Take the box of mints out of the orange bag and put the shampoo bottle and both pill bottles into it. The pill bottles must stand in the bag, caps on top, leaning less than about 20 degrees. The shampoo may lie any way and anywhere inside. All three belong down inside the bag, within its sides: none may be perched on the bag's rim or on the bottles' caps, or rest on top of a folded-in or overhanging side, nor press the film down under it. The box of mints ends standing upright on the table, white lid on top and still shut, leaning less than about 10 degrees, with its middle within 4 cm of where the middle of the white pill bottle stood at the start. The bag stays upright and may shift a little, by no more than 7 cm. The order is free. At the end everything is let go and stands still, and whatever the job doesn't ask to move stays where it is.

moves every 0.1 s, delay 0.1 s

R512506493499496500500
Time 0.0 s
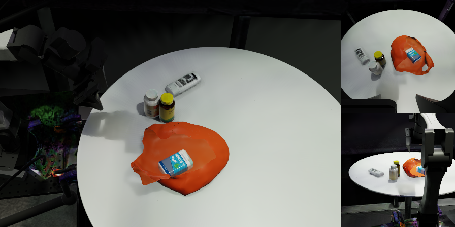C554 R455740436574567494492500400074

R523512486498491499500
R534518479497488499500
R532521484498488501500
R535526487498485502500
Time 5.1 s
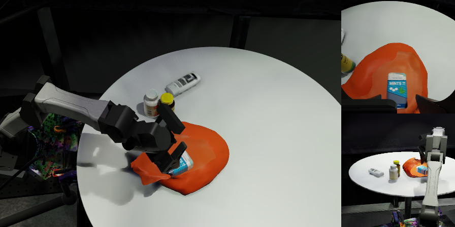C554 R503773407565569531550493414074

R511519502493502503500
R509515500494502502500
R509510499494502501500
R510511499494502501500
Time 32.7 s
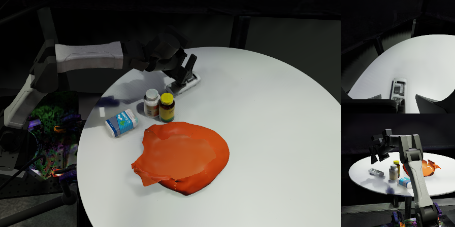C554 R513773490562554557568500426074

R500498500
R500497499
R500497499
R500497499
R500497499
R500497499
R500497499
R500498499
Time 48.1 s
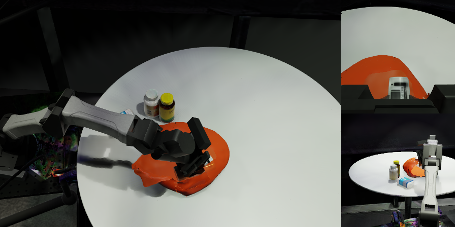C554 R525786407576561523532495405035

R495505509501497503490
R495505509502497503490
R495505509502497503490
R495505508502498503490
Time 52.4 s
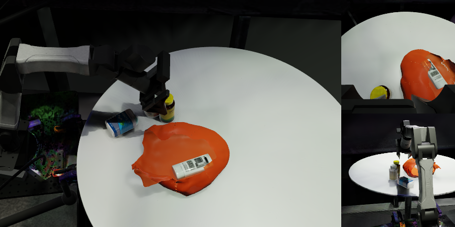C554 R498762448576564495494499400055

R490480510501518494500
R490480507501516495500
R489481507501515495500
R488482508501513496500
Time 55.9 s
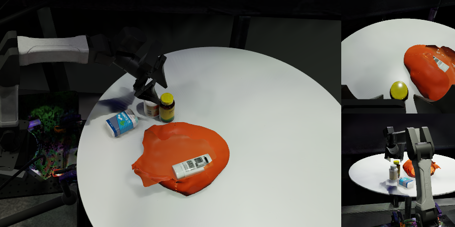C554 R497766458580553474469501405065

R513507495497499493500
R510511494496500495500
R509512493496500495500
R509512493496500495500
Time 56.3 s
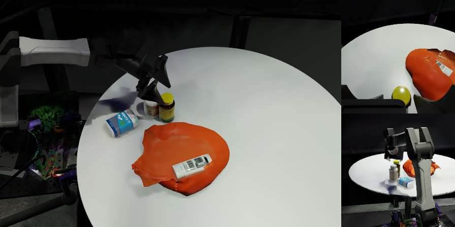C554 R500766458584548474469502405065

R508512494496500496500
R507509494497500497500
R506507494497500498500
R504509494497499499500
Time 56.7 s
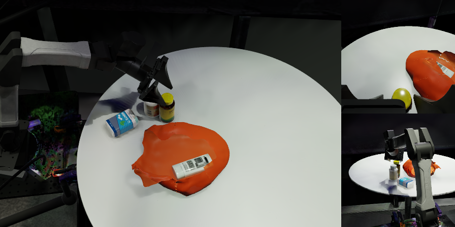C554 R501767458586544474469503405065

R503510494497499500500
R502511494497500501500
R502509494
R502506495
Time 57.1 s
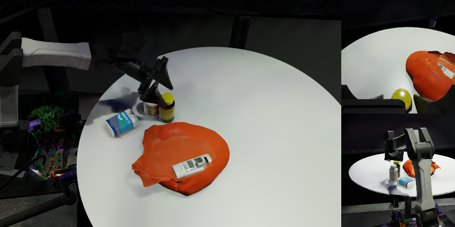C554 R501768458586544473470502405065

R502507497
R501507499
R500506500
R500506501
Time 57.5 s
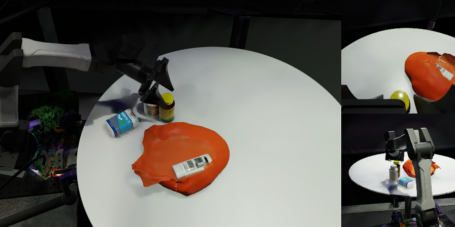C554 R502768456586543473469501405065

R500506501
R500506501
R500506501
R500506501
R500505501
R500503501
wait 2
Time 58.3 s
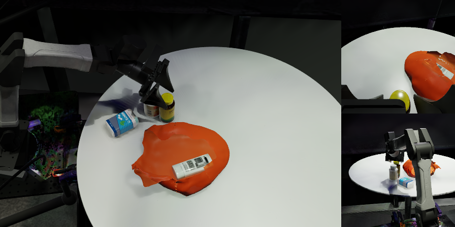C554 R502769456586544472469500405065

hold
R500500501500499500460
R500500501500500500460
R500500501500500500460
R500500500500500500463
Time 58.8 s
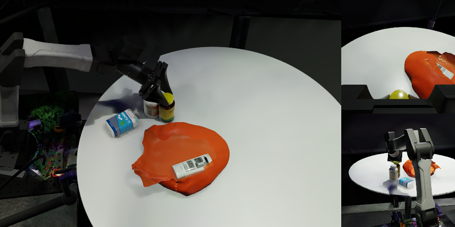C554 R502769456586544472469500405037

R500500499500500500464
R500500500500500500464
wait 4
R500480499
R500460499
R502446486500499500490
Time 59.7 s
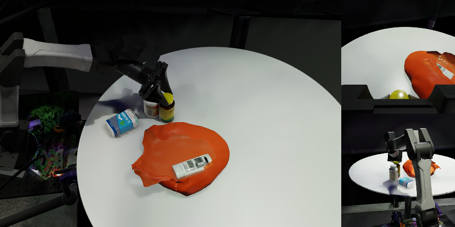C554 R502768456585544472469500405036

R505435475500498498490
R505446462500497499490
R503462456499496501490
R501474463499494502490
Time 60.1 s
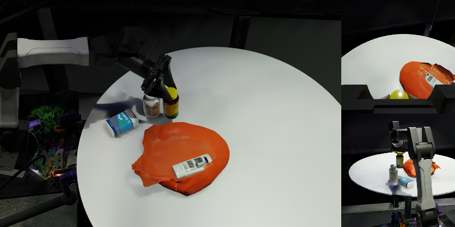C554 R505753448586542471467501406036

R502477468499492502490
R505474471499491500490
R507471473500491499490
R508471470500491498490
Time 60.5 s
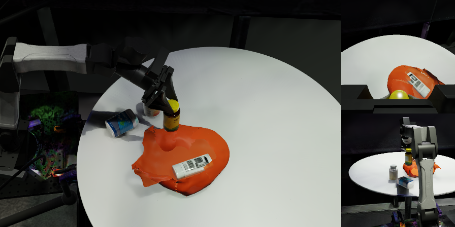C554 R506750434585545471468499405036

R507472470500491499490
R506474473499491499490
R504478484499492499490
R502480490500492499490
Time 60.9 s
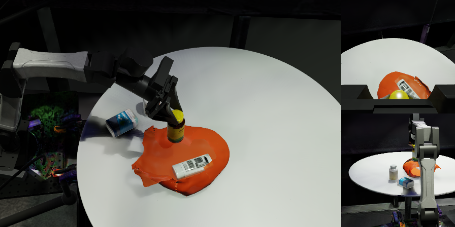C554 R508745421586544473471499404036

R502481492500493499490
R503480492500493499490
R502480490500494498490
R500480490500495498490
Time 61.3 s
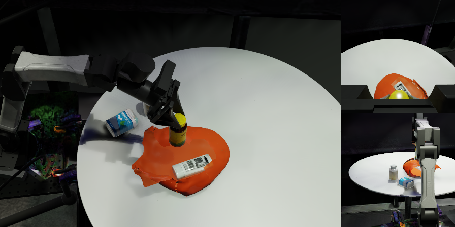C554 R510743417586545477474499403036

R499482493500495498490
R500482496499495498490
R500482496499495498490
R501481496499496498490
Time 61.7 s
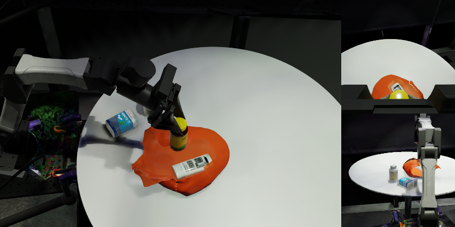C554 R510742414586546478475499403036

R500481496500496498490
R499483498500497498490
R497484500500497498490
R497486502500497498490
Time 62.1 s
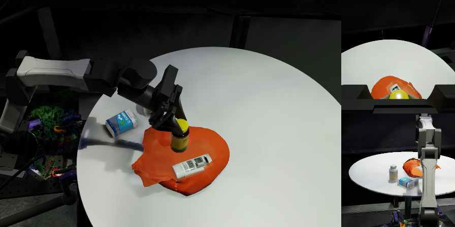C554 R511741412586546478475499403036

R498485502500496497490
R499484502499497497490
R499484502499497497490
R499484501499498497490
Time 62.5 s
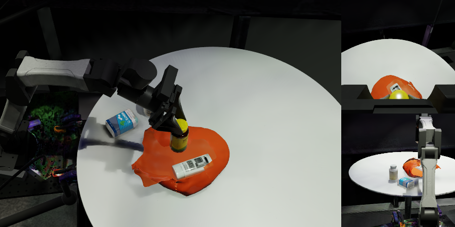C554 R510741412586546479477499403036

R499487501500498497490
R499494500
R498498500
R498498500
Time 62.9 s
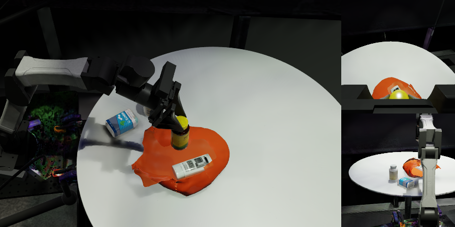C554 R510738412588544481478500402036

R498498501
R498498501
R498498501
R499498501
R499499501
R499498501
R499498501
R499499501
R499513496500497500490
R499527492500494500490
R501536488499492499490
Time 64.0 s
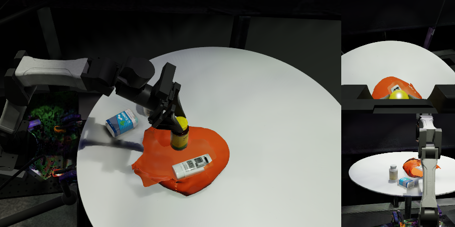C554 R510741413587546482480500402036

R505534489499494496490
R508526495498495492490
R510510501497496489490
R508491511497497488490
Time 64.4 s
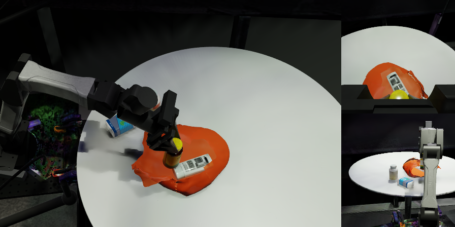C554 R507761409584552487484501401036

R506487519497498490490
R503492524498499492490
R501496527498500493490
R505502520499501493490
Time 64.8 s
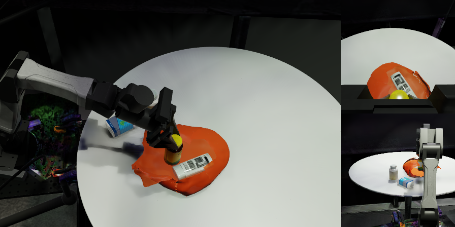C554 R507762415586550490488501401036

R508505510499503493490
R510502502499504493490
R513496504499505493490
R515491508500504493490
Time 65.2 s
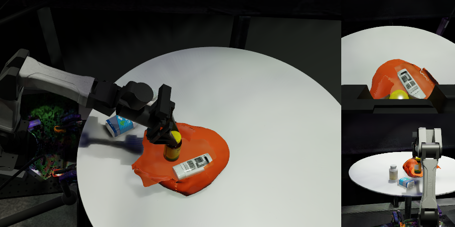C554 R507767419587549490489499401036

R516491511500503494490
R515493510501503495490
R515497505501504495490
R515500501501504495490
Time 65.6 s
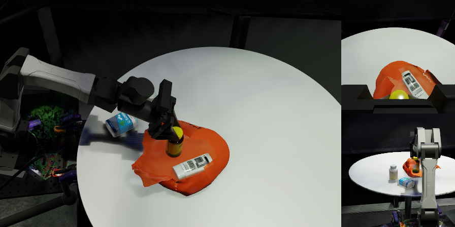C554 R508766423587548491490499401036

R515503499501504495490
R515506500501504495490
R514510501501504496490
R512512501501503498490
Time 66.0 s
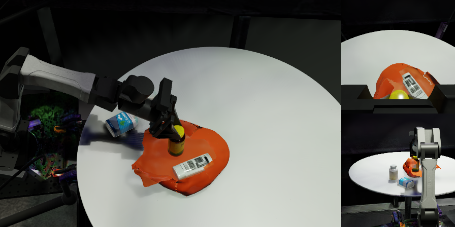C554 R509764423589545490489499401036

R511515501501503499490
R509517500501503500490
R509516500501503500490
R509516500501503500490
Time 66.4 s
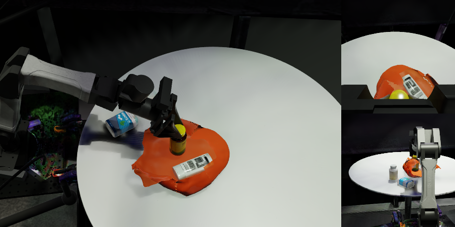C554 R510764423589544489489499401036

R509517501501503500490
R507515501
R504510500
R502502499
